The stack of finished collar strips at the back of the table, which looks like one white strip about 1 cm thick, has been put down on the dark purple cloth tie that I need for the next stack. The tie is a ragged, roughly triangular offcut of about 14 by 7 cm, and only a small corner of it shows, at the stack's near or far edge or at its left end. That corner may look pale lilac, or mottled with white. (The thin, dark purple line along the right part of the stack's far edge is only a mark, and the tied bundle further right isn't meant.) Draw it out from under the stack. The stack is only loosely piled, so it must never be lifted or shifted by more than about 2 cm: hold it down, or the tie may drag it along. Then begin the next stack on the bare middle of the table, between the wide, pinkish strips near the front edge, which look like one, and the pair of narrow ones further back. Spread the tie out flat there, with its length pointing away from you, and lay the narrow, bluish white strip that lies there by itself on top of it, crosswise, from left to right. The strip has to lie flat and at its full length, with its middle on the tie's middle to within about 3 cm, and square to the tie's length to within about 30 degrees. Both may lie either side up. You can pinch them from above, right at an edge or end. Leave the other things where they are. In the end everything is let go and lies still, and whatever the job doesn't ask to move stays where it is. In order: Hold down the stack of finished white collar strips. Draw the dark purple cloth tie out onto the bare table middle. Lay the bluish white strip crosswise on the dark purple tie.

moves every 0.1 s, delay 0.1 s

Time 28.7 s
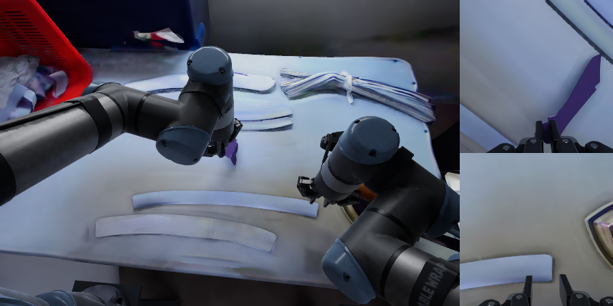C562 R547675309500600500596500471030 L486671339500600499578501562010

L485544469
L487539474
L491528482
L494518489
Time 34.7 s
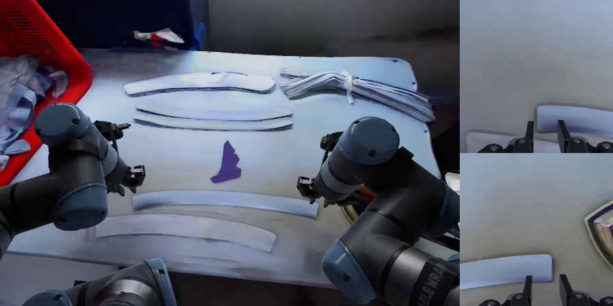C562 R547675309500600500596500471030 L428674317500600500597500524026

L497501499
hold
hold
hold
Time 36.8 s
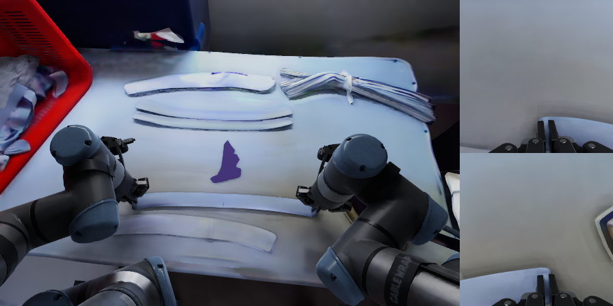C562 R548687308500600500595500469008 L428687314500600500596500527007

hold
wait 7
R501490501 L500489502
R501480503 L500479505
R502469508500501500492 L501468513
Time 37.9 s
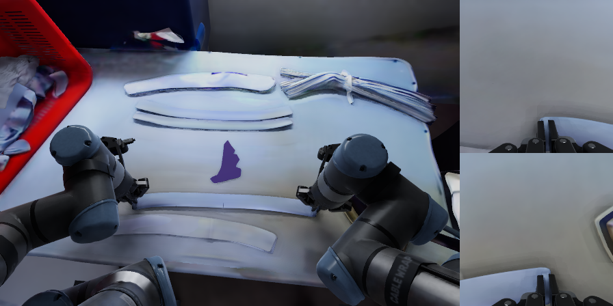C562 R548686308500600500595500469008 L428686314500600500596500527007

R502461513 L502460522500501500493
R504465526500503500492 L504465542500503500493
R506471538500505500492 L507471559500505500493
R507481549500507500492 L510481576500507500493
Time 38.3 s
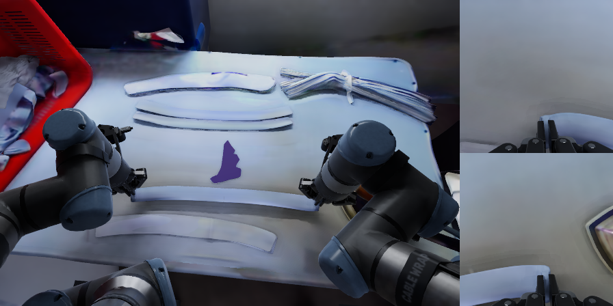C562 R549679311500600500595500468008 L428678319500600500597500526007

R509489556500508500492 L512489587500508500493
R508502553500507500492 L511502583500507500493
R507512548500506500492 L511513576500507500493
R505521535500504500492 L508523554500505500493
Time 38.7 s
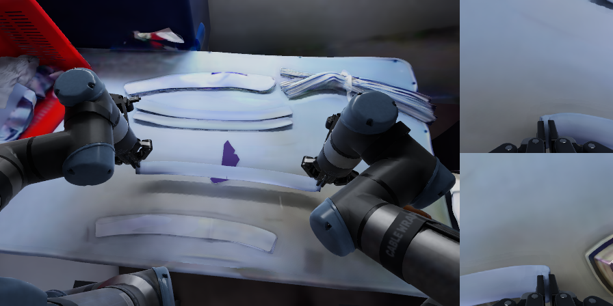C562 R550676323500600500593500463008 L431675338500600500598500520007

R503528523 L505529535500503500493
R502527513 L503528520
R501525507 L501526510
R500518504 L501518505
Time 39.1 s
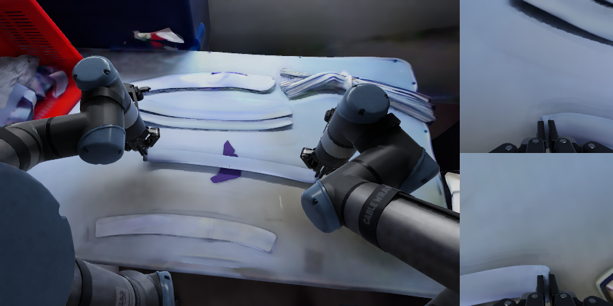C562 R552682330500600500592500460008 L433681348500600499599500517007

R500512501 L500512502
R500507500 L500507501
R500503500 L500503500
hold
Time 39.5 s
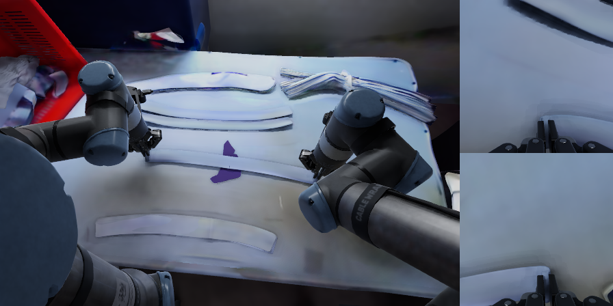C562 R552685330500600500592500460008 L433685349500600499599500517007

hold
hold
hold
R500500500500500500522 L500500500500500500523
R500500500500500500522 L500500500500500500523
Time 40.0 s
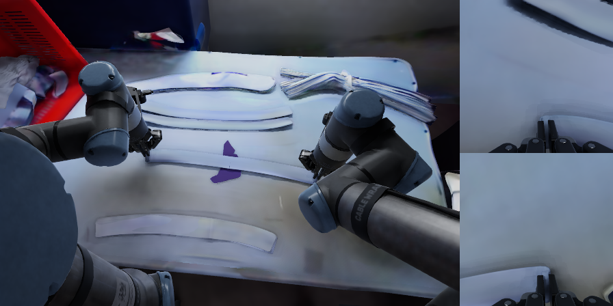C562 R552685330500600500592500460008 L433685349500600500599500517007

R500500500500500500522 L500500500500500500523
R500500500500500500522 L500500500500500500523
R500500500500500500517 L500500500500500500519
hold
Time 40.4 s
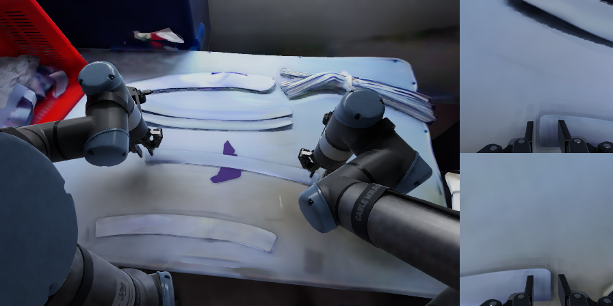C562 R552686330500600500592500460029 L433685349500600500599500517029

hold
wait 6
R500490500 L500490500
R500480500 L500481500
R501463497 L500464497
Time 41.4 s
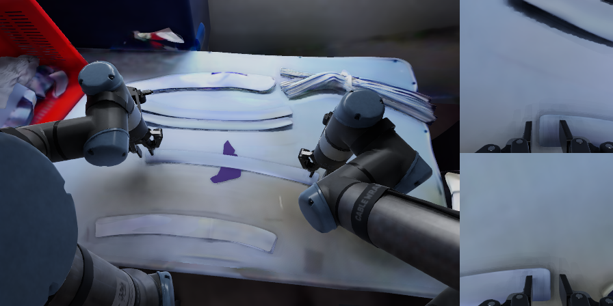C562 R552685330501600500592499460030 L433685349500600499599500517030

R502448495 L500450495
R507437486 L499438486
R511429477 L498430478
R515428470 L498428471
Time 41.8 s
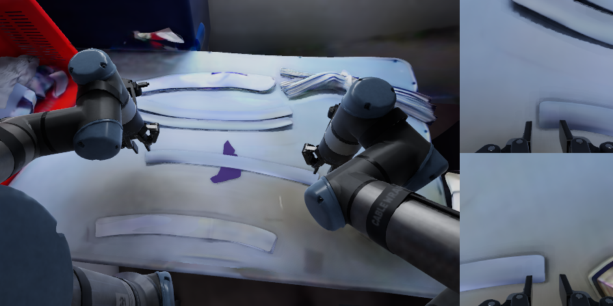C562 R553675328501600499592499460030 L433674347500600499599500517030

R517428466 L497428467
R516439469 L498438470
R513449473 L498448474
R509465481 L499465482
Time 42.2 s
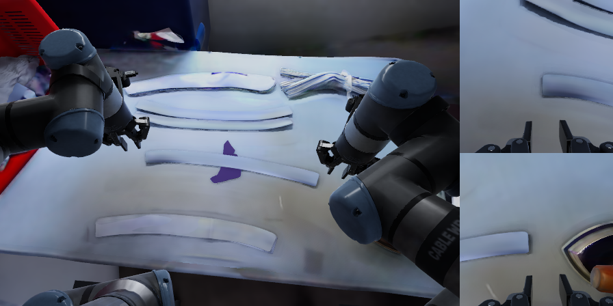C562 R556659321501600499592499460030 L432658340500600499599500517030

R505478489 L499478489
R503487494 L499487494
R501493498 L500493497
R500496499 L500496499
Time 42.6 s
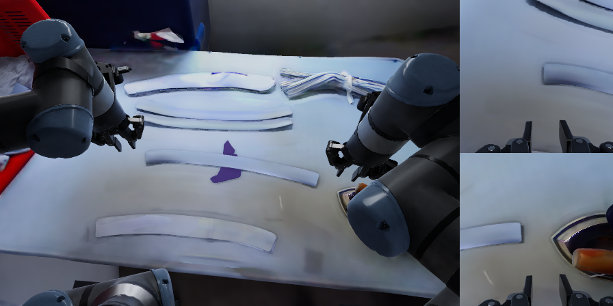C562 R558652317501600499592499460030 L432652337500600499599500517030

R500497500 L500498500
R499498501
hold
hold
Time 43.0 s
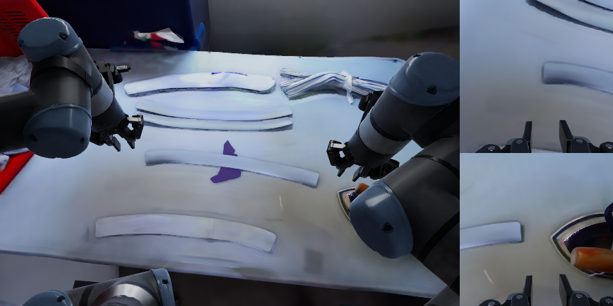C562 R558651317500600500592500460030 L432651336500600500599500517030

hold
hold
hold
hold
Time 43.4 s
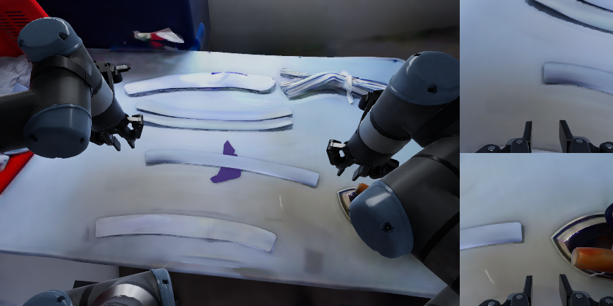C562 R558651317500600500592500460030 L432651337500600500599500517030

hold
hold
hold
hold
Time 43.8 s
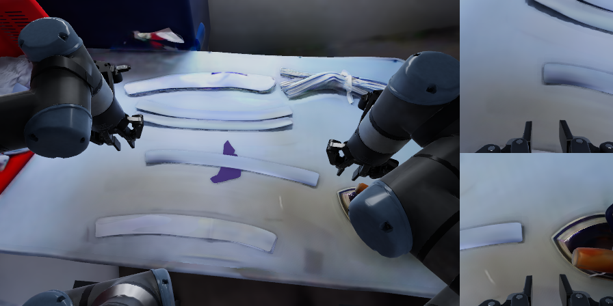C562 R558651317500600500592500460030 L432651337500600500599500517030

hold
hold
hold
hold
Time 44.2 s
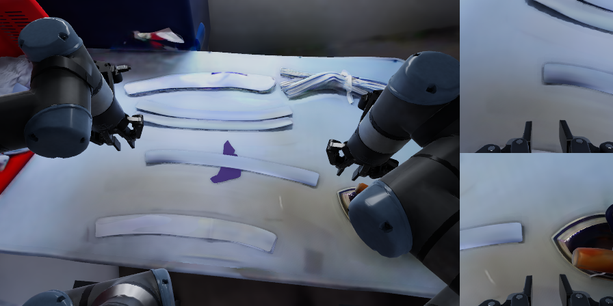C562 R558651317500600500592500460030 L432651337500600500599500517030

done
